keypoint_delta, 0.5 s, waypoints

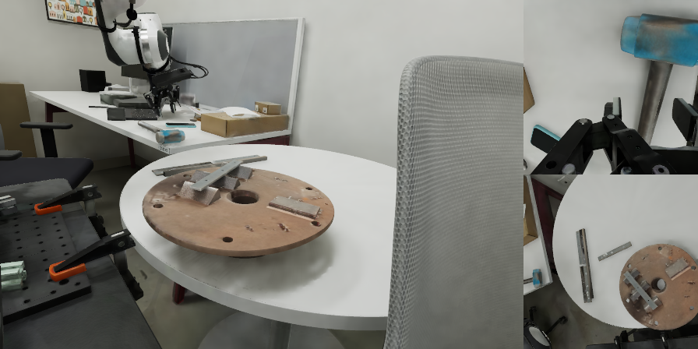R -354 191 1143, 8 95 31, -69 28 -67, 49. Camera 298, 3 34 94, 100 -9 0

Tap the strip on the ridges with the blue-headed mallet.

R477570516504501492504498504
